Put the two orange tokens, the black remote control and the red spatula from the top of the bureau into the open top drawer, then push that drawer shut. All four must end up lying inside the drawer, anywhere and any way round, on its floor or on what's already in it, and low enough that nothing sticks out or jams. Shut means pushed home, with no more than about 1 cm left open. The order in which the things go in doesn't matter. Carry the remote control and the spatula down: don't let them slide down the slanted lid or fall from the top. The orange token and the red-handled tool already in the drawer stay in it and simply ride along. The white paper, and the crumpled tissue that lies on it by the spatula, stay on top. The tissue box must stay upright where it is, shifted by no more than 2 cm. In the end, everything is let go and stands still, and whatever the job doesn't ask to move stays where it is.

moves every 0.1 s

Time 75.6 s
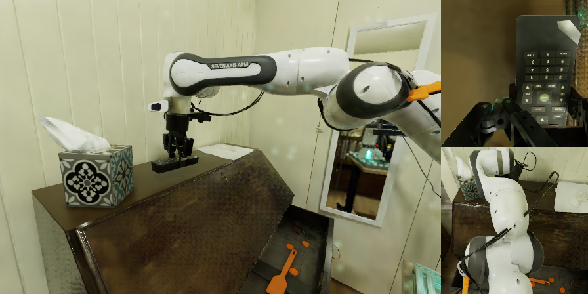C513 R467552400499600500575500434055e578493357

R504496498
R503498498
R503501498
R502502499
R501502499
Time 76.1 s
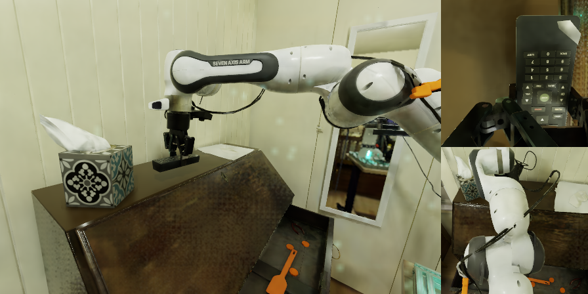C513 R468551400500600500576500435055e579492357

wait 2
R498499500
R498499500
R498500501
R498500501
R498501501
R498501501
R510502492
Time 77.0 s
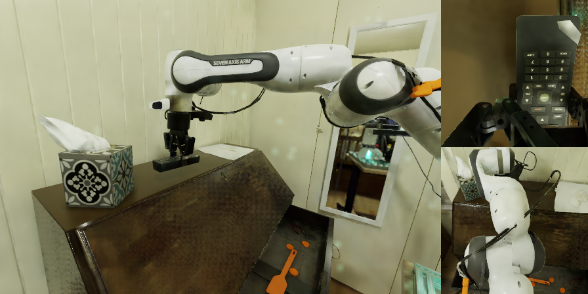C513 R468551400500600499576500435055e580490357

R522502483500501501490
R527501482
R537503477
R542506474501504498490
R546511470501504498490
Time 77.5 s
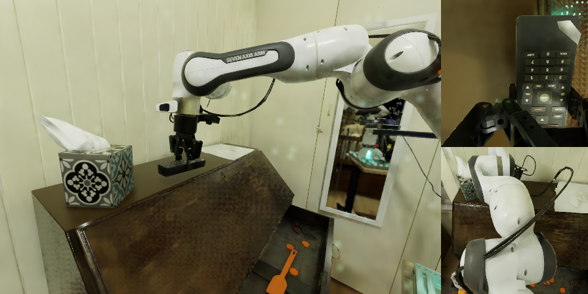C513 R475553393498600497577500436055e589478355

R539510475501504499490
R539514476502504499490
R538517476502505500490
R539521474501505500490
R532517478501504500490
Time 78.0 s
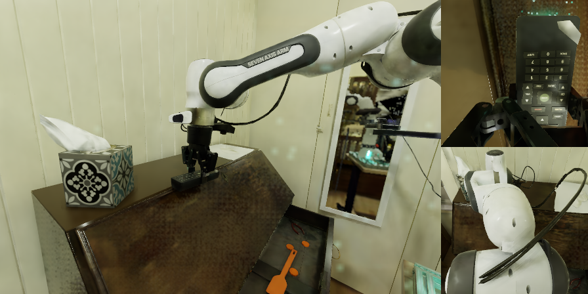C513 R488560385499600497575499434055e600467350

R530518479501504500490
R529520480502504500490
R529524478502504501490
R523519482501503501490
R523520481501503501490
